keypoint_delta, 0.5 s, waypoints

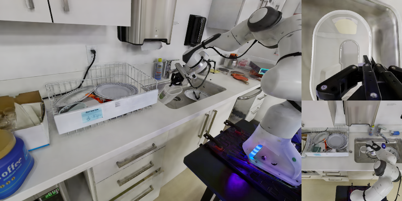R 202 469 1087, -60 79 12, -49 -48 73, 4. Camera 669, 4 50 87, 100 -9 0

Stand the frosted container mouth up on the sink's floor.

R555461544545517435547536431
